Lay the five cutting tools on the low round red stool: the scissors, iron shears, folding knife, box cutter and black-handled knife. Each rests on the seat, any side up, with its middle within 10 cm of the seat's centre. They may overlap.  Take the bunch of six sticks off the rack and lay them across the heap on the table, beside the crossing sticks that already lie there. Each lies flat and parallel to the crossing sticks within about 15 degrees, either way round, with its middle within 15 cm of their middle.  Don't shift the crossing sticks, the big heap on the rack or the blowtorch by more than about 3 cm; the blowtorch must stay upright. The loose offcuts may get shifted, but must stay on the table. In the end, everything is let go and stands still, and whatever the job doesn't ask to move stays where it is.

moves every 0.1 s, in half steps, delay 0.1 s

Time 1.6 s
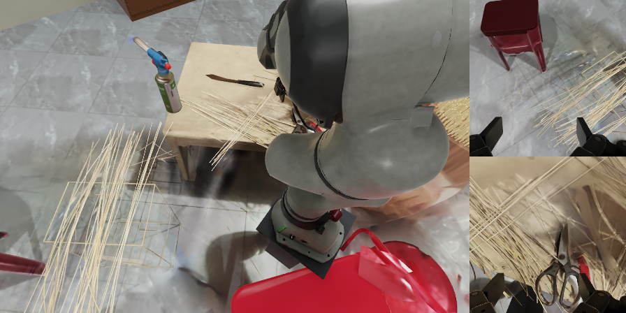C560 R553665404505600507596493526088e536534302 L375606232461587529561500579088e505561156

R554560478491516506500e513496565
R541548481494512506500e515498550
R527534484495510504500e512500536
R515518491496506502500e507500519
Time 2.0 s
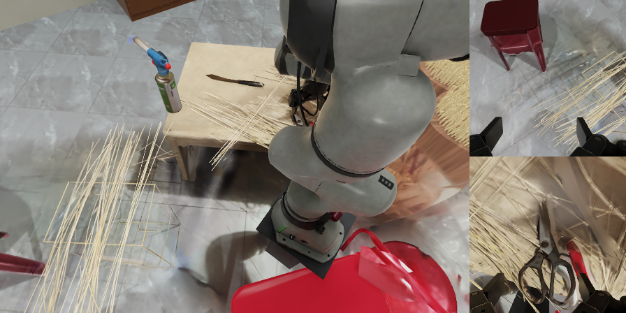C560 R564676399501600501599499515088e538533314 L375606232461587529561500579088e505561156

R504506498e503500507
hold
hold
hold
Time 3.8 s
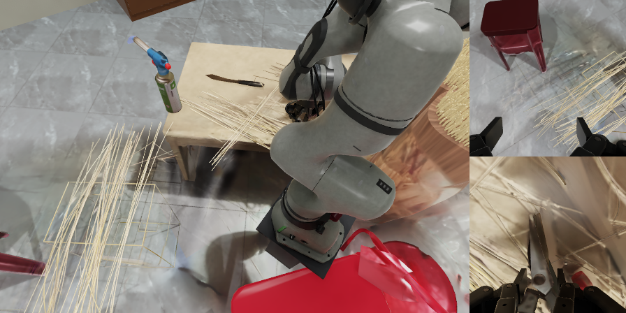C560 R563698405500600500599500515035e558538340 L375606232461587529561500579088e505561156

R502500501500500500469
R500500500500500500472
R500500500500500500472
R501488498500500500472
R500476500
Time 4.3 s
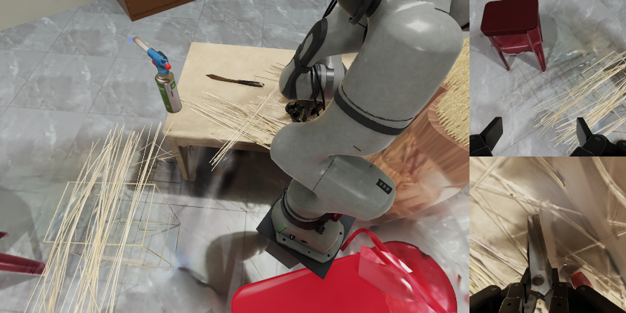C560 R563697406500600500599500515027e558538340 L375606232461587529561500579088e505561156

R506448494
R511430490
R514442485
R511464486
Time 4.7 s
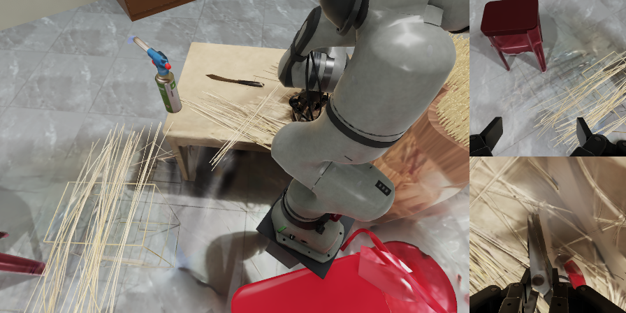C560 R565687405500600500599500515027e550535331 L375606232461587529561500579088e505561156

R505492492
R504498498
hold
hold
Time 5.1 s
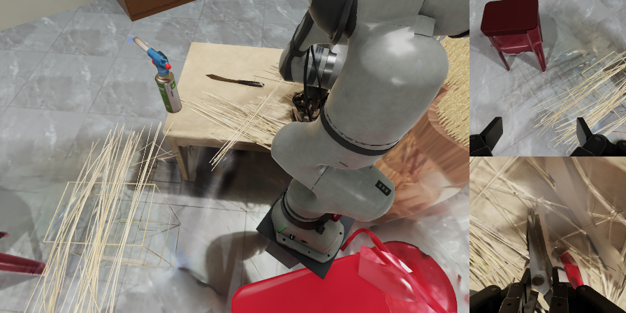C560 R566685403500600500599500515027e546534327 L375606232461587529561500579088e505561156

R507498493
R515500484500496500490
R539500461500492500490
R554502445500492500490
R577502424500490500490
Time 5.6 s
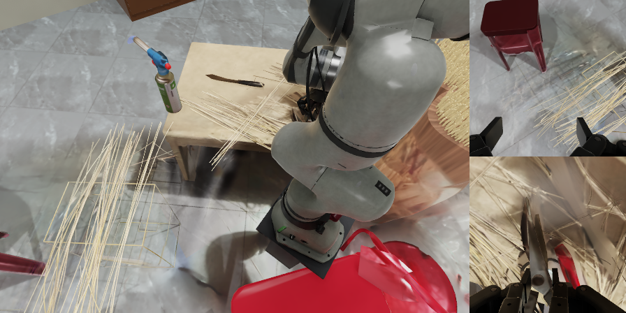C560 R571685398500600500598500518027e546534325 L375606232461587529561500579088e505561156

R586504413501486498490
R595504407503486499490
R594506405503486499490
R592506404500484500490
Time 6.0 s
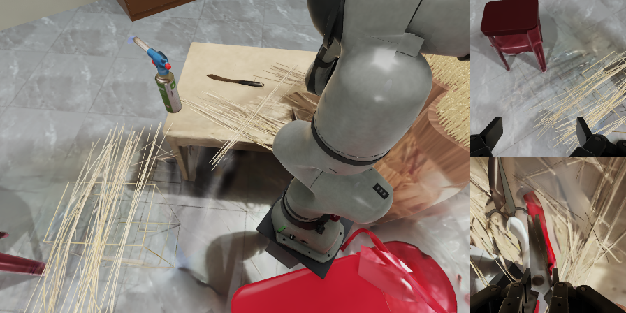C560 R586686383500600500596500526027e545533319 L375606232461587529561500579088e505561156

R590506403500484500490
R586508398500486500490
R584510397501484498490
R579514394501494498490
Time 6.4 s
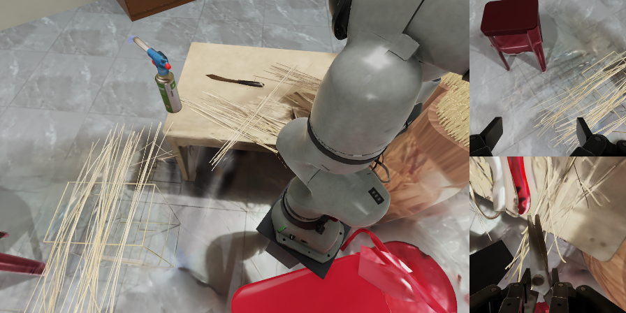C560 R607688360500600500593500538027e550533316 L375606232461587529561500579088e505561156

R578514393500506500490
R574514391500512500490
R574514391500514500490
R569518388500514500490
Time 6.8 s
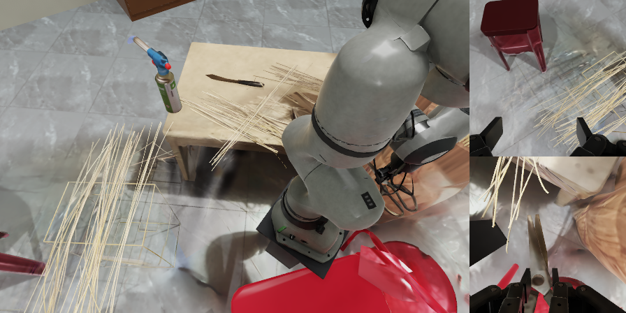C560 R620690340500600500594500534027e556533314 L375606232461587529561500579088e505561156

R568520387498514499490
R565518387498516499490
R563518386500516500490
R563520386500516500490
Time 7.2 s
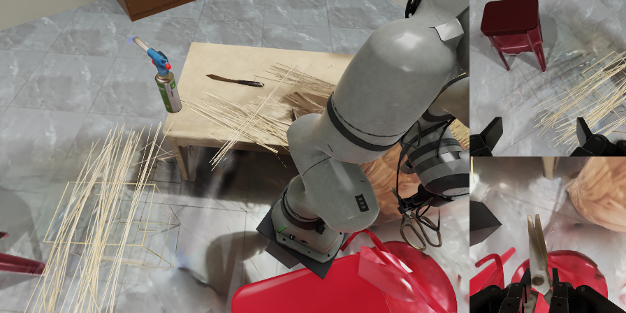C560 R634694316500600500597500523027e567535312 L375606232461587529561500579088e505561156

R563522386500516500490
R558528387500520500490
R558530387502522501490
R551544390502524501490
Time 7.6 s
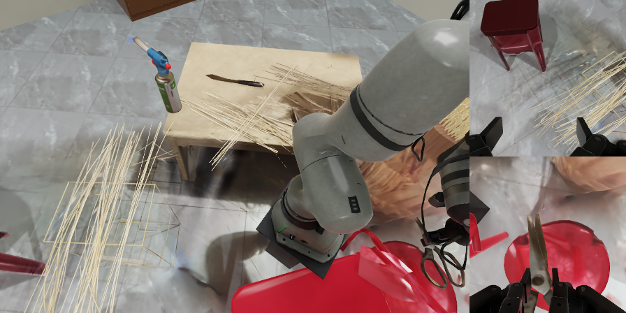C560 R647699289500600499600500507027e583541309 L375606232461587529561500579088e505561156

R548556395502526501490
R524570430501528498490
R505574458501530498490
R493554488501522498490
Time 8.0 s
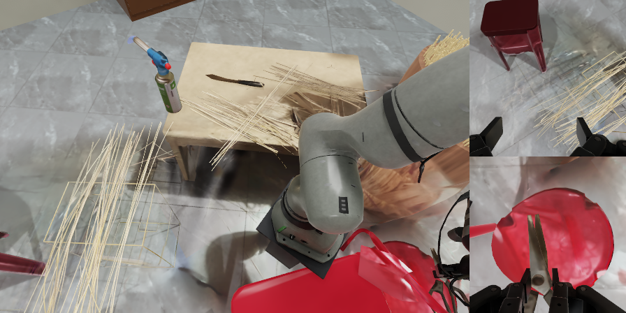C560 R654711270499600500599501487027e598551303 L375606232461587529561500579088e505561156

R498534492499514497490
R505508496499506497490
Re505504508
hold
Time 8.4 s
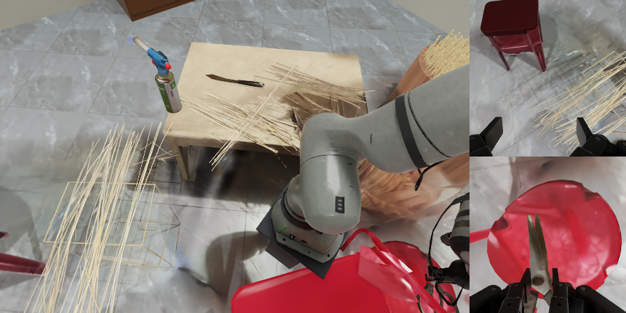C560 R653718268500600500598500478027e603556301 L375606232461587529561500579088e505561156

hold
hold
R500500496
hold
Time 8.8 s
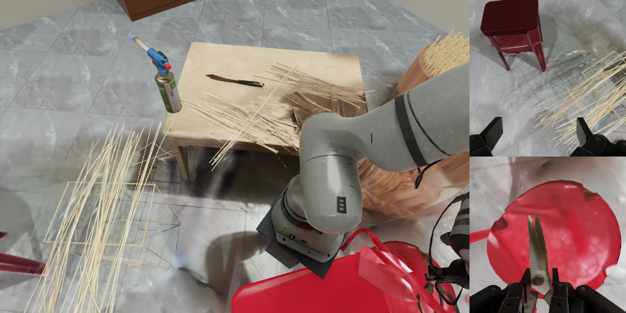C560 R653717268500600500598500478027e603556302 L375606232461587529561500579088e505561156

hold
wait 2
R503512495500502500490
R506522490500506500490
R517552477500512500490
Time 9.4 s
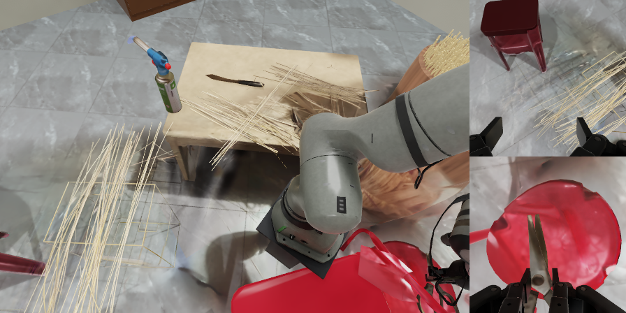C560 R653719268500600500597500477027e604558301 L375606232461587529561500579088e505561156

R525574468500516500490
R532604457500522500490
R536618452501528498490
R530620464501518498490e558614476
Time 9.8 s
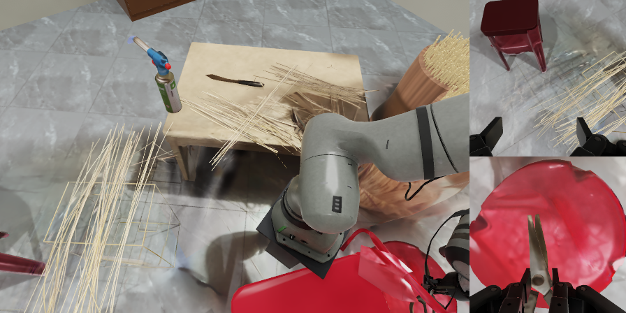C560 R657735261499600500593501464027e614571296 L375606232461587529561500579088e505561156

R520614480501508498490e546608487
R513584499
R509558501
R502532497
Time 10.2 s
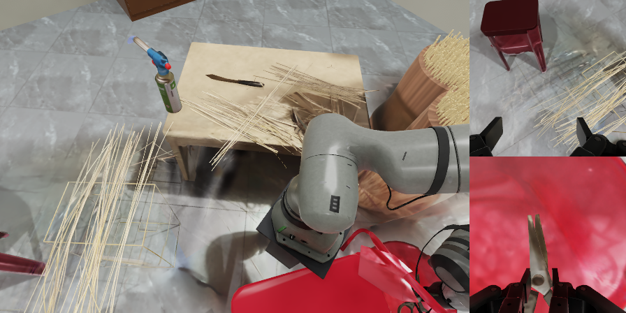C560 R660757257500600500591500459027e623591292 L375606232461587529561500579088e505561156

R502526497
R503516499e507518512
R503506499e508510521
R504496500498500499514
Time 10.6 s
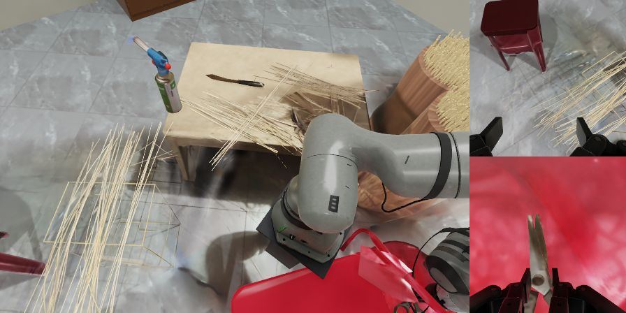C560 R660761257500600501591500458027e624596291 L375606232461587529561500579088e505561156

R502496501500500500513
R497498498500500500513
R497498498500500500506
hold
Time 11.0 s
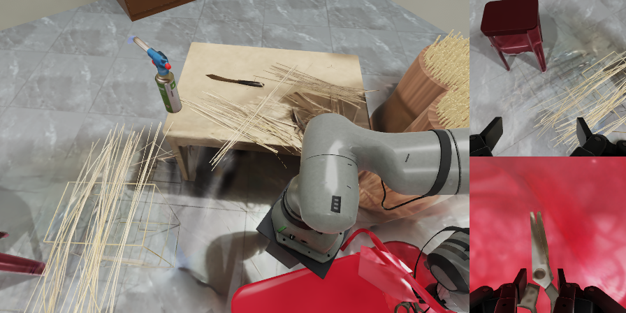C560 R661761257500600500591500458040e624597294 L375606232461587529561500579088e505561156

R501500503
R498500499
hold
R500488500
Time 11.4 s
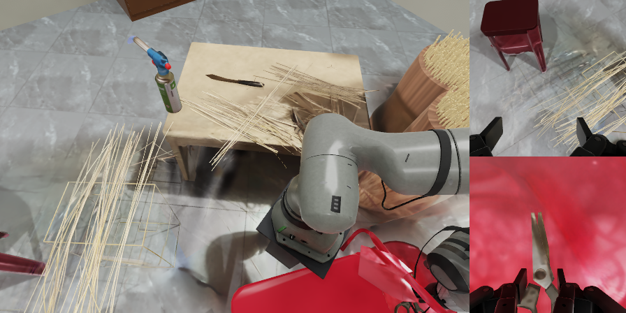C560 R661761257500600500591500459040e624596294 L375606232461587529561500579088e505561156

R502474501
R500440500
R498416503
R499384509502492501500e472402548
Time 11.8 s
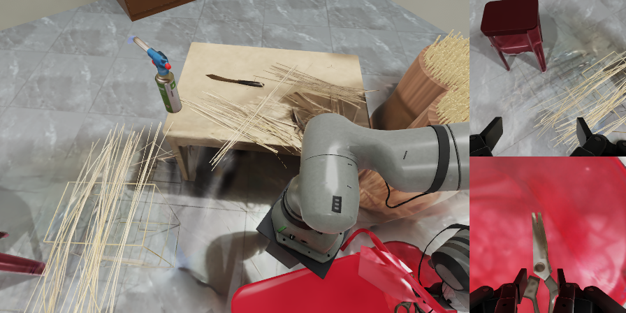C560 R661753257501600500591499459040e622589296 L375606232461587529561500579088e505561156

R500368514501482503500e460392555
R503360521501474503500
R502362523499470502500
R488374537500470500500
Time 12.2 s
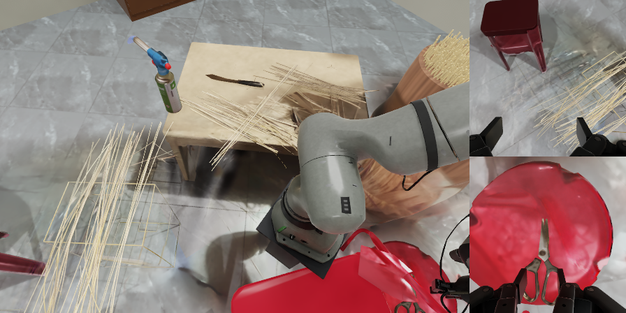C560 R663726260500600500596500473040e613568305 L375606232461587529561500579088e505561156

R477382559502470501500
R459406590501470503500
R450422601499472502500
R440446613497476501500
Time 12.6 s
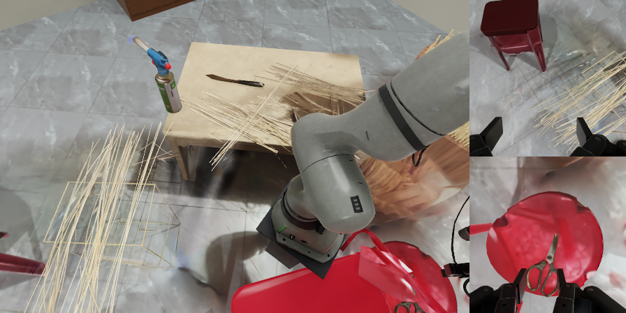C560 R658704274500600501600500495040e596549312 L375606232461587529561500579088e505561156

R435456613498478499500
R434468615500480500500
R435474613500480500500
R436480616498482499500
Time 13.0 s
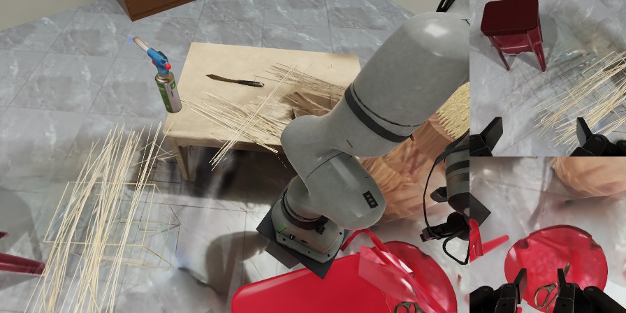C560 R645696298500600501599500512040e578539315 L375606232461587529561500579088e505561156

R435480617498484499500
R435482617500482500500
R437480614500482500500
R434482615500482500500
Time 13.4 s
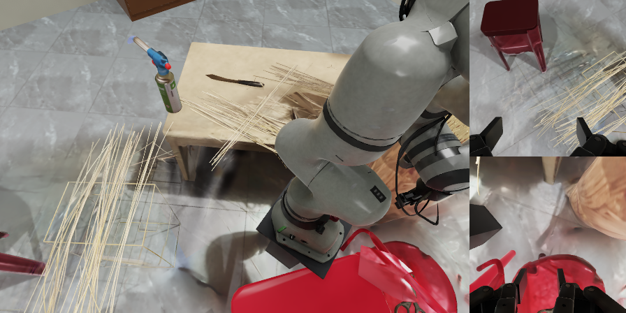C560 R631692323500600500597500526040e564534311 L375606232461587529561500579088e505561156

R430482617500482500500
R425482614500482500500
R426482612500482500500
R420482608500488500500
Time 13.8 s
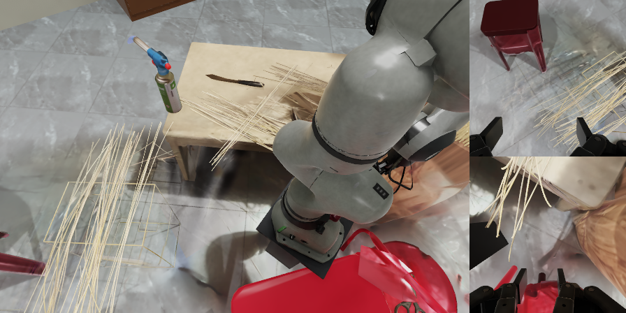C560 R617688347500600500592499540040e555533309 L375606232461587529561500579088e505561156

R414482604499494502500
R406484599499494502500
R401484596500492500500
R413486577500494500494
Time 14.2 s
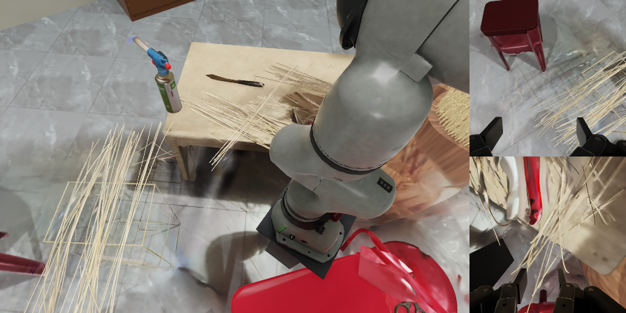C560 R601685366500600500589500546040e549532309 L375606232461587529561500579088e505561156

R426488564499496502494
R454492542501498503495
R470496528
R489500510
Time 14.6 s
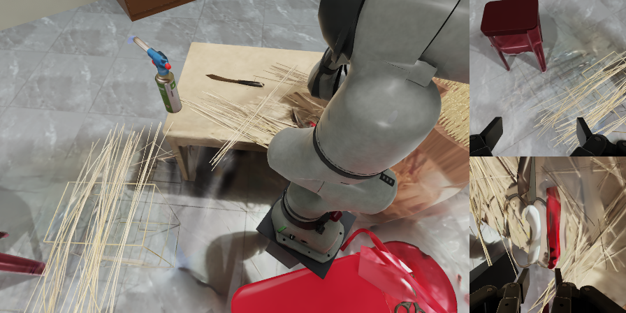C560 R586683380500600500587499549034e546532310 L375606232461587529561500579088e505561156

R495500504
hold
hold
R492510505
R485522505
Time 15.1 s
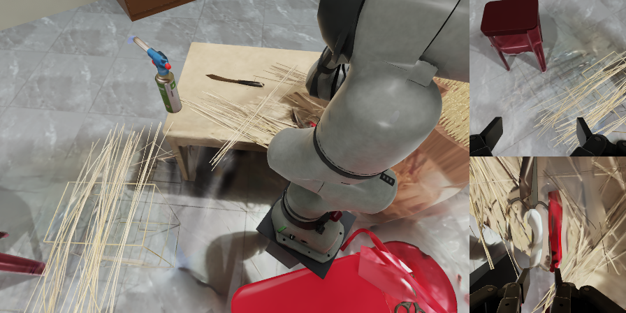C560 R584683381500600500587500549033e547532312 L375606232461587529561500579088e505561156

R473546509500498500500
R467562510
R479562508
R494552506
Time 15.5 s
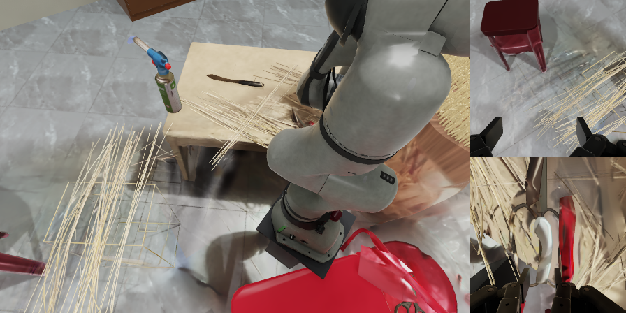C560 R579692382500600500587500550033e551533321 L375606232461587529561500579088e505561156

R503534502
R501526503
R501512503500498500467
R502504504500498500467
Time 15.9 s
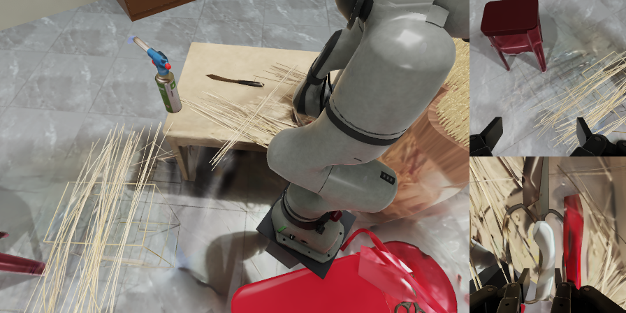C560 R578699382500600500587500550031e555535331 L375606232461587529561500579088e505561156

R503498502500500500470
R501500498500500500475
R501500498500500500476
R500500500500500500476
R500488500
R500474500
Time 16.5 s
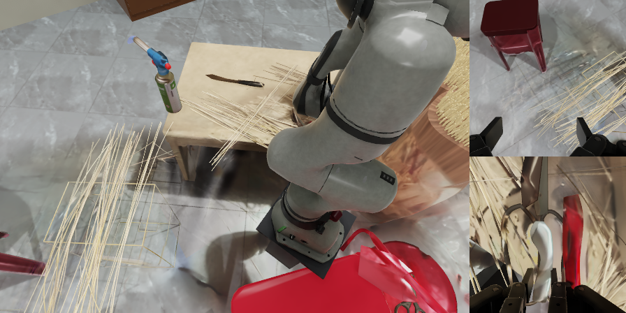C560 R579699382500600500587500550024e555535330 L375606232461587529561500579088e505561156

R505448496
R509432489
R513444487
R512466484
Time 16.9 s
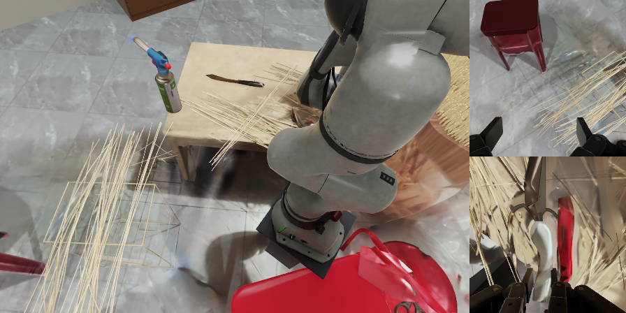C560 R580690382500600500587500550024e550533320 L375606232461587529561500579088e505561156

R508494491
R504498498
hold
hold
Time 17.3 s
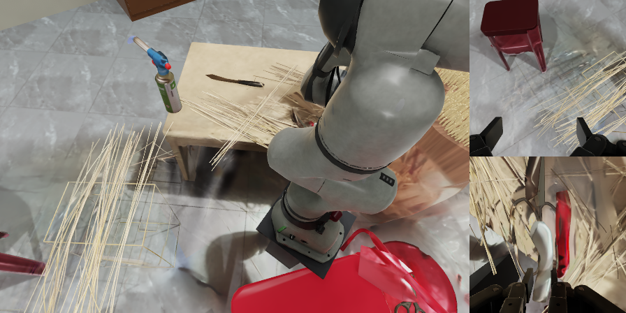C560 R582686380500600500587500550024e547532314 L375606232461587529561500579088e505561156

R509500494
R517500487
R543502466500504500490
R562502452
R586504432500506500490
